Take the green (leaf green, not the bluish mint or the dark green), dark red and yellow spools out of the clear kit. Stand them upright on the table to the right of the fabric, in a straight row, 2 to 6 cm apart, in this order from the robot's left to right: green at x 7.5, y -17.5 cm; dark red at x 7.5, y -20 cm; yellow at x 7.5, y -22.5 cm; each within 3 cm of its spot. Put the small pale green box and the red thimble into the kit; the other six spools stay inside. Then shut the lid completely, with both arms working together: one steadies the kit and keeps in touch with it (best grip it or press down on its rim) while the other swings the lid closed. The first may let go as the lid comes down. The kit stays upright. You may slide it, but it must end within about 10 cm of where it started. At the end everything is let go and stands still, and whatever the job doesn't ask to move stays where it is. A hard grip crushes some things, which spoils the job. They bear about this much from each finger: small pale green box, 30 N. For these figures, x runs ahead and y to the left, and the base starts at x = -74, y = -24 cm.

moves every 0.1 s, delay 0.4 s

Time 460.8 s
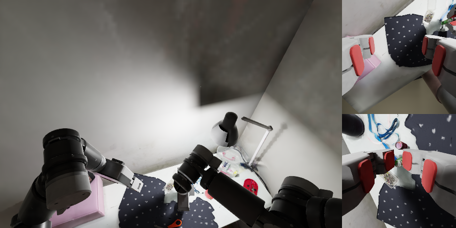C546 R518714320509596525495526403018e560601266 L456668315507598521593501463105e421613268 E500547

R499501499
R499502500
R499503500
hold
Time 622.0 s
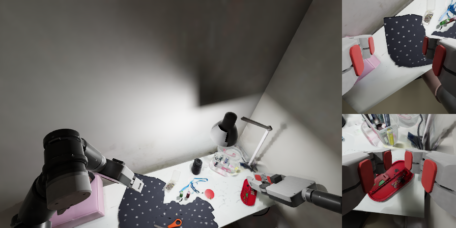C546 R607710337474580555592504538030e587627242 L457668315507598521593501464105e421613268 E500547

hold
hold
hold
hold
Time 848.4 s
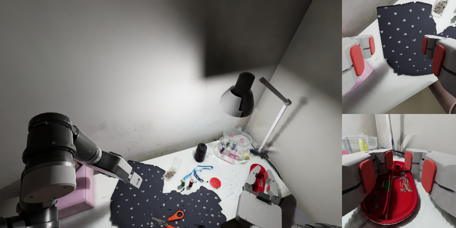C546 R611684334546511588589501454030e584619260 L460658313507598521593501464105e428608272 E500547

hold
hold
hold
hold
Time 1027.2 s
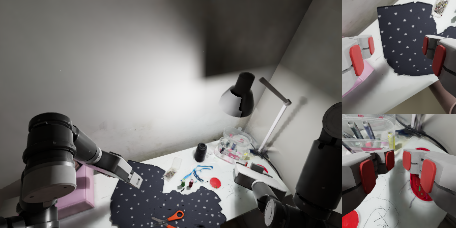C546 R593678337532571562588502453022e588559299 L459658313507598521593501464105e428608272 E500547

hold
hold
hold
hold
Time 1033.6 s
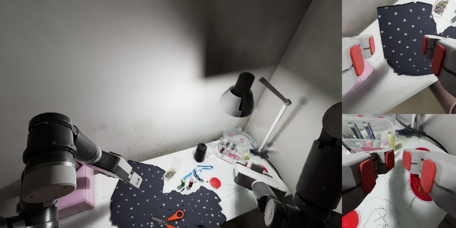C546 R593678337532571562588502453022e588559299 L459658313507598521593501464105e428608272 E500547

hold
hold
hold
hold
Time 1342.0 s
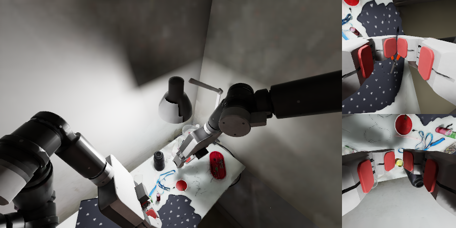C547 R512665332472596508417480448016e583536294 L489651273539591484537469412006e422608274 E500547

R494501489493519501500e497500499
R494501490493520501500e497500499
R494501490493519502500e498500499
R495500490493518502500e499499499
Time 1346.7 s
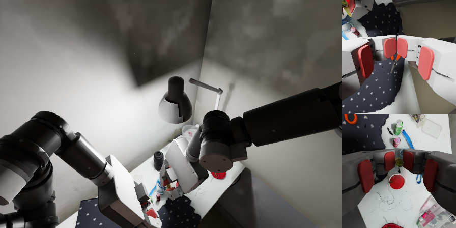C547 R496674308472596499456489589016e570539291 L489651273539591484537469412006e422608274 E500547

R499502499
R500502500
R500502500
R500502500
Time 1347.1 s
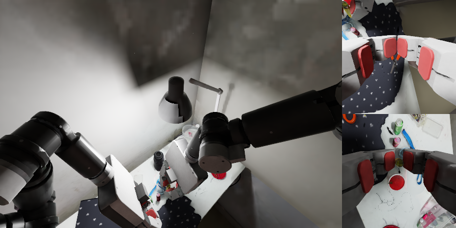C547 R496675308472596499456489589016e569540291 L489651273539591484537469412006e422608274 E500547

R500502500
R499502500
R499502500
R500503500
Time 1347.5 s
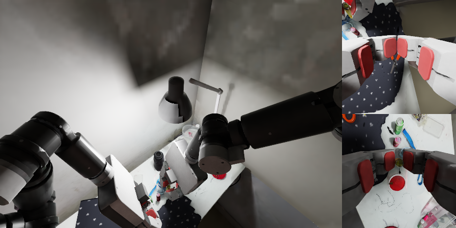C547 R496676307473596499456489589016e569541291 L489651273539591484537469412006e422608274 E500547

R500503499e503505503
R500502499e503505503
hold
hold
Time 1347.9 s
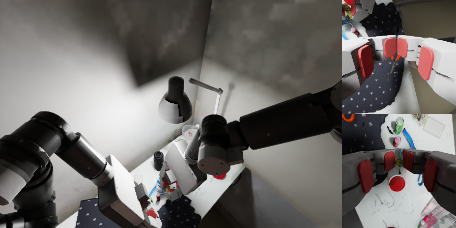C547 R496677307473596499456489589016e569542291 L489651273539591484537469412006e422608274 E500547

hold
hold
hold
R499502500
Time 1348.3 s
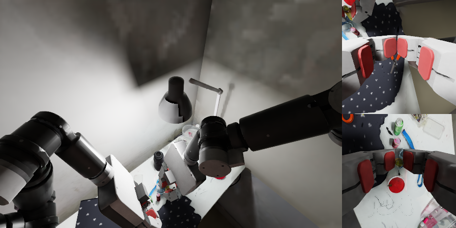C547 R495678307472596499456488589016e569543292 L489651273539591484537469412006e422608274 E500547

R498504500
R499504500
R500502500
R499502499
R499503499
R499503500
R500502500
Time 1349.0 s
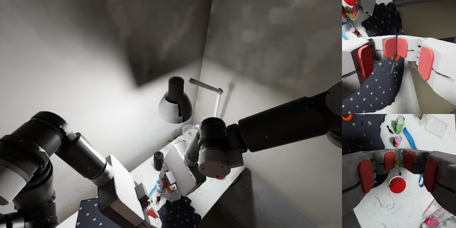C547 R495679307473596499456489589016e569544292 L489651273539591484537469412006e422608274 E500547

R500502499
R500502500
R499502500
R499502500
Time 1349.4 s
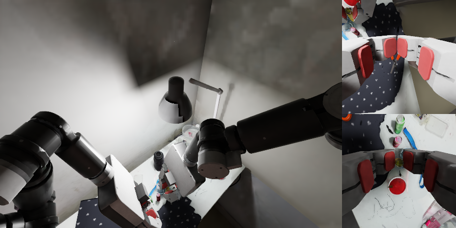C547 R495680307472596499456489589016e568545292 L489651273539591484537469412006e422608274 E500547

R500502500
R500502500
R500502500
R500502500
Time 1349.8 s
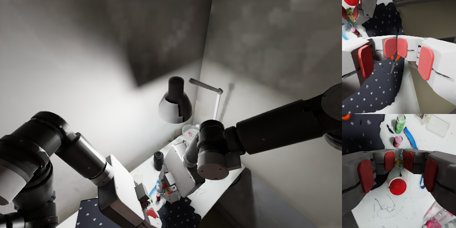C547 R495681307473596499456489589016e568545292 L489651273539591484537469412006e422608274 E500547

R500502500
R500503500
hold
hold
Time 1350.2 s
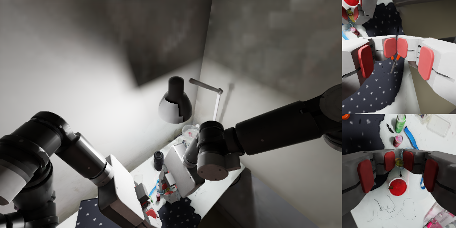C547 R495682307473596499456489589016e568546292 L489651273539591484537469412006e422608274 E500547

hold
hold
hold
R499499500
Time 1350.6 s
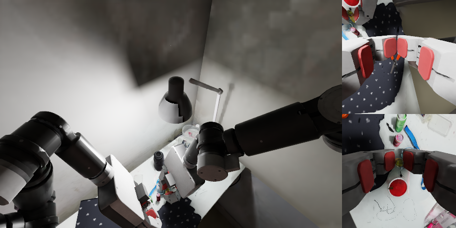C547 R495683307472596499456489589016e568547292 L489651273539591484537469412006e422608274 E500547

R498499499
R498500499
R498500499
R498500499
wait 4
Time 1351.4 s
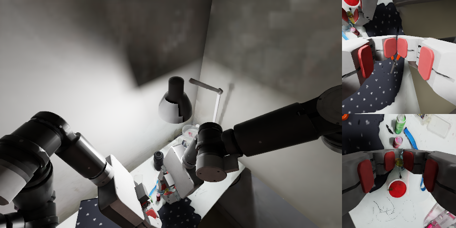C547 R494683307472596499456489589016e567547292 L489651273539591484537469412006e422608274 E500547

hold
R499501500
R499502500
R500502500
R500502500
R500502500
R500502500
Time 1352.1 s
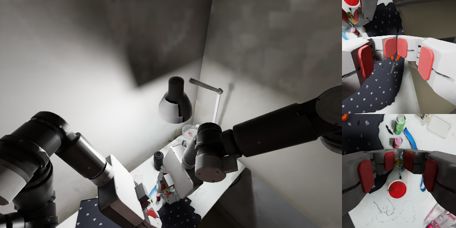C547 R493683307472596499456489589016e567547292 L489651273539591484537469412006e422608274 E500547

hold
hold
hold
hold
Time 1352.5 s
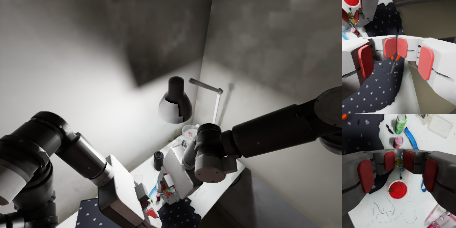C547 R494684307472596499456489589016e567548292 L489651273539591484537469412006e422608274 E500547

R500501500
R500502500
hold
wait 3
R500500500500500500517
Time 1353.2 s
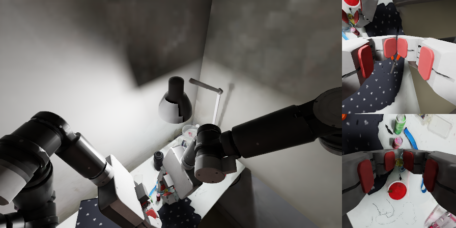C547 R493684307472596499456489589016e567548292 L489651273539591484537469412006e422608274 E500547

R500500500500500500517
hold
hold
hold
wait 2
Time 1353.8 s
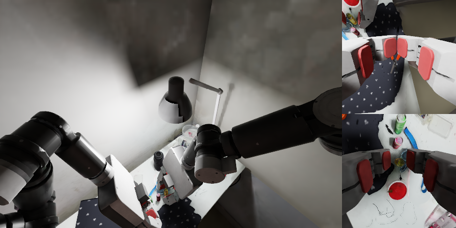C547 R493684307472596499456489589033e567548292 L489651273539591484537469412006e422608274 E500547

hold
hold
hold
hold
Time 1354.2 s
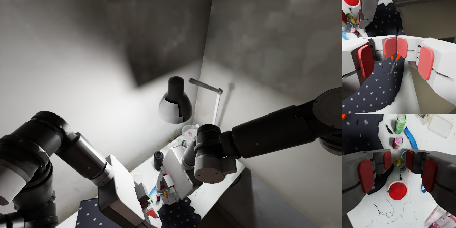C547 R493684307472596499456489589032e567548292 L489651273539591484537469412006e422608274 E500547

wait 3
R500500500500500500514
R500499501500500500514
R500494501
R499490500
R499487500
R500486501
R500491501
R500491501
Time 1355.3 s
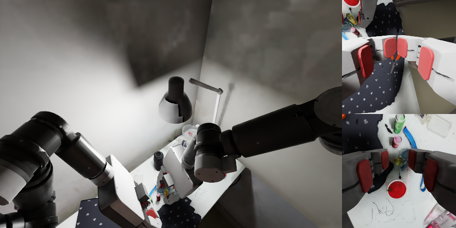C547 R493683307473596499456488589045e567547292 L489651273539591484537469412006e422608274 E500547

R500487500
R500490501
R501490501
R502487501
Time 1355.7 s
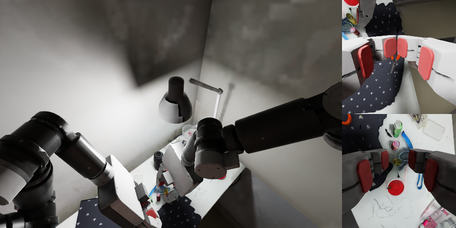C547 R493678307473596499456488589045e567544291 L489651273539591484537469412006e422608274 E500547

R502489502e511497504
R504490503499500502500e515498506
R505489502499500503500
R506489503
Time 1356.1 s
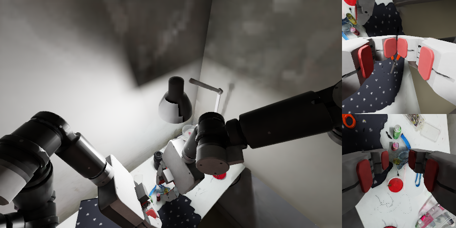C547 R493673307473596499456488589045e569541291 L489651273539591484537469412006e422608274 E500547

R505490503499500501500
R504491503499500502500
R502495502
hold
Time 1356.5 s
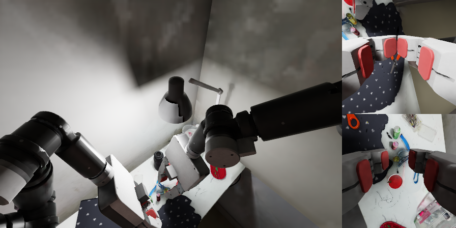C547 R495669308471596498456488589045e574539292 L489651273539591484537469412006e422608274 E500547

hold
hold
Re500501501
R500500501501497500500e501502501
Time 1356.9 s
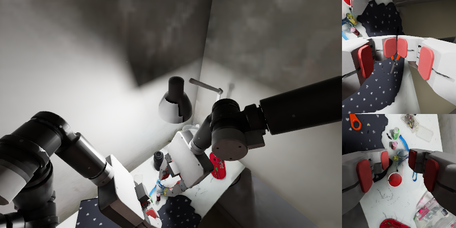C547 R496666309469595497457488589045e577537293 L489651273539591484537469412006e422608274 E500547

R501500503502495500500e501502501
R501500505502494501500e502501501
R502500506503492501500e503502502
R503500507505490500500e504502502
R503500508506488501500e505503502
R503500510506486501500e506503503
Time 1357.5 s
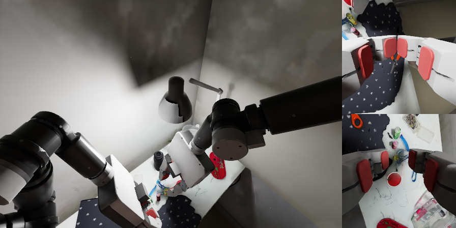C547 R497666309469595497451486586045e578537293 L489651273539591484537469412006e422608274 E500547

R504500511506485500500e505504503
R504500512507484501500e506503503
R505500513508483501500e508503503
R506500514509482500500e508504503
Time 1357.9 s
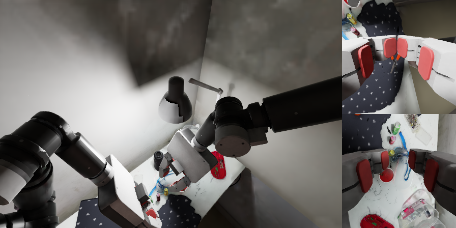C547 R498666312468595499438479575045e580538294 L489651273539591484537469412006e422608274 E500547

R506500514509481500500e508504503
R507500515509481500500e509504503
R508500516510480500500e510504503
R508501516510479500500e510504503
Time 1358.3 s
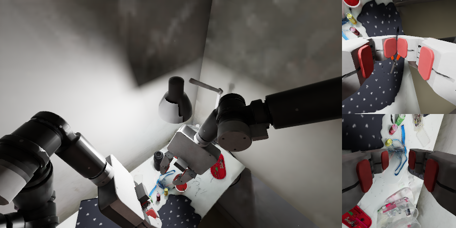C547 R500666318466594502421471553045e583540295 L489651273539591484537469412006e422608274 E500547

R509501516510479499500e509505502
R509501516511479499500e510505502
R510501516511479499500e510505502
R511501517511479498500e509505502
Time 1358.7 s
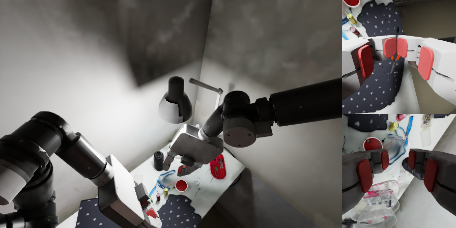C547 R503666325466594505408465520045e586542297 L489651273539591484537469412006e422608274 E500547

R511501517511479497500e509505502
R512501516510479497500e509505502
R512502516510479497500e509505501
R512501516510480497500e510504501
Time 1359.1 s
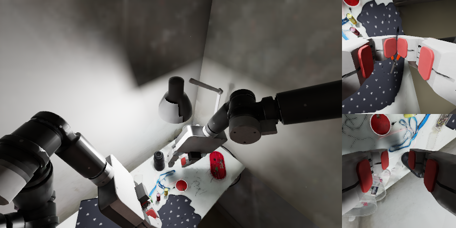C547 R507666332465593509407466483045e591543298 L489651273539591484537469412006e422608274 E500547

R512501515510481497500e510504501
R512501515510482497500e509504501
R512502514509482497500e508504501
R511501513508483497500e507504501
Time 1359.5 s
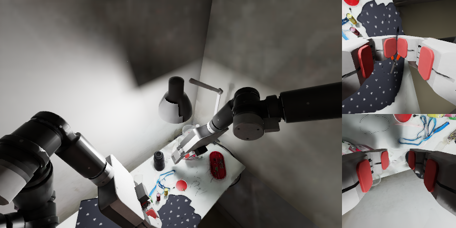C547 R511666339465593512418476447045e594546298 L489651273539591484537469412006e422608274 E500547

R511501512508485496500e507504500
R510501511507486496500e507504500
R509501510506487497500e506503500
R509501509506489497500e506502500
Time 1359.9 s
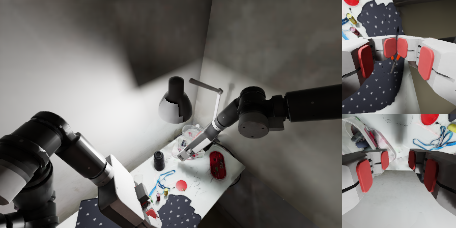C547 R516667345465592516437489423045e598547299 L489651273539591484537469412006e422608274 E500547

R509501507505490497500e506502500
R507501506504491498500e505502500
R505501506504494499500e504501500
R504501504503496499500e503501500
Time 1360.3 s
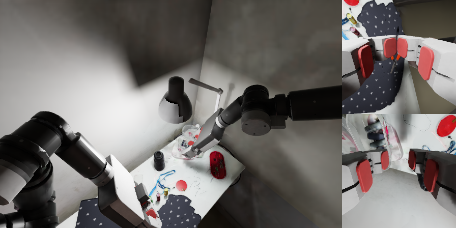C547 R520667350466592519454501411045e600549299 L489651273539591484537469412006e422608274 E500547

R502500501501497499500e501501500
Re499501500
hold
hold
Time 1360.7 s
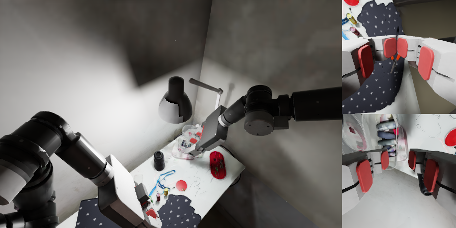C547 R523667353466592521465508407045e602549299 L489651273539591484537469412006e422608274 E500547

hold
hold
R502505501500501500481
R504509502500502500481
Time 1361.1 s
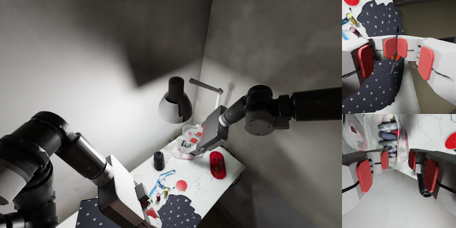C547 R523667353466592521468509406045e603550299 L489651273539591484537469412006e422608274 E500547

R504508502
R503507501500501500500e491492499
R502508501e489490499
R503507503500501499500
R502506501
R501504500
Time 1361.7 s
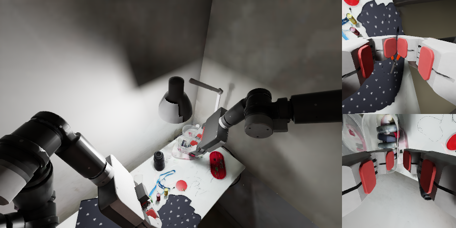C547 R524671354466592521465509407025e602551299 L489651273539591484537469412006e422608274 E500547

R501504500
R500505500e495497500
R500506500e494497500
R500505500
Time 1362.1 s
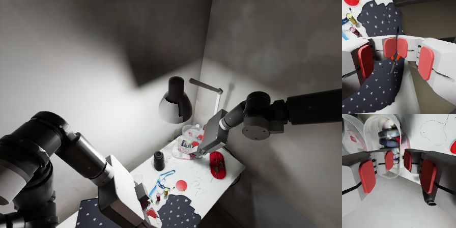C547 R526673355467592521464509407027e600549299 L489651273539591484537469412006e422608274 E500547

R500503500
R500502500
R500503500
R500504500
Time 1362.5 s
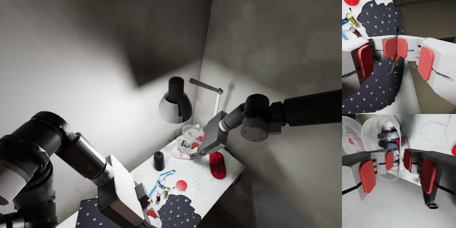C547 R526676355467592521464509407026e599549299 L489651273539591484537469412006e422608274 E500547

R500503500
R500502500
R500502500
R500502500
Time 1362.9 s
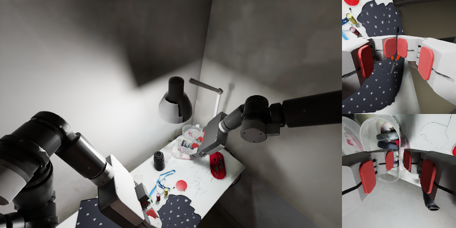C547 R526677355467592521464509407025e598550299 L489651273539591484537469412006e422608274 E500547

R500502500
R500502500
R500502500
R500502501
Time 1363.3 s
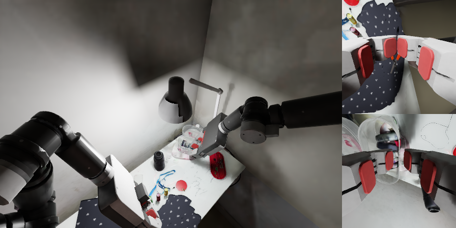C547 R526678354467592521464509407027e598550299 L489651273539591484537469412006e422608274 E500547

R500503501e496497500
R500503500e496497500
R500502500
R500502500
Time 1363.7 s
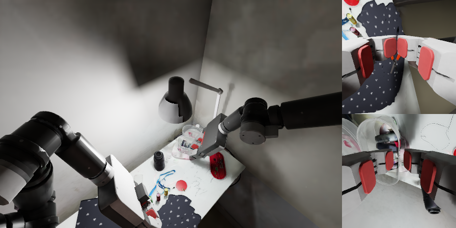C547 R526679354467592521464509407026e598551299 L489651273539591484537469412006e422608274 E500547

hold
hold
hold
hold
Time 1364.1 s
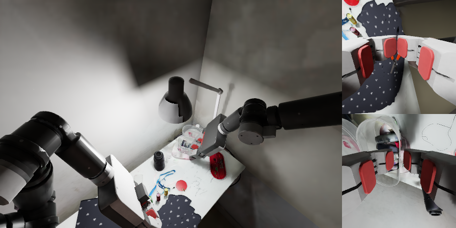C547 R526680355467592521464509407025e596551299 L489651273539591484537469412006e422608274 E500547

hold
R500500500500501500493
R500500500500501500493
R500500500500500500489
R500500500500500500493
hold
R500500499500500500496
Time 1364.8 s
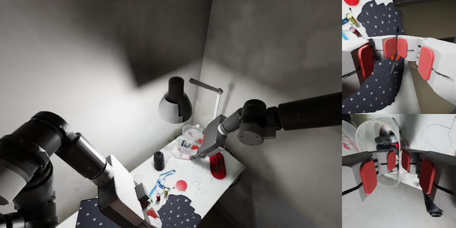C547 R526680355468592522463509407020e596551299 L489651273539591484537469412006e422608274 E500547

R500500500500500500495
hold
hold
hold
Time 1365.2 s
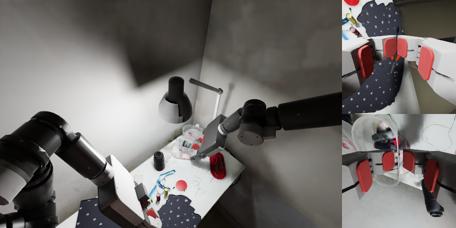C547 R526680355468592522463509407010e596551299 L489651273539591484537469412006e422608274 E500547

hold
hold
hold
hold
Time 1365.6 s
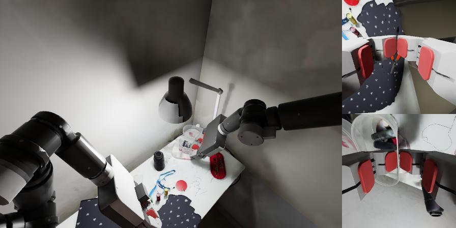C547 R526680355467592522464509407006e596551299 L489651273539591484537469412006e422608274 E500547

R497500498500501500500
R494500496500502500500
R492500495500503500500
R490500494500504500500
R489500494501503500500
R490500495501502500500
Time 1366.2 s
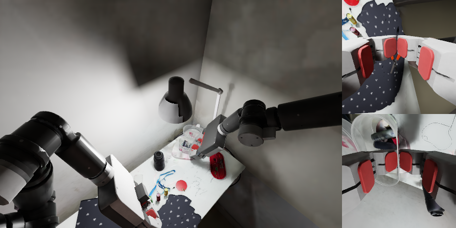C547 R526680355468592522462509408006e595550299 L489651273539591484537469412006e422608274 E500547

R493500495500502499500
R493500496500502500500
R493500496500502500500
R494500496500502500500
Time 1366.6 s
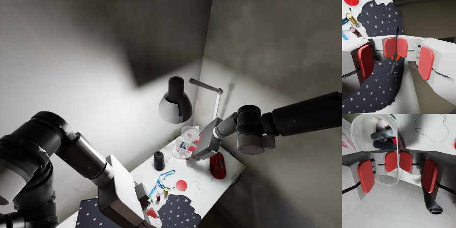C547 R521680352469592524456509410006e590547298 L489651273539591484537469412006e422608274 E500547

R494500497
R495500498500501499500
R495500497500502499500
R495499497
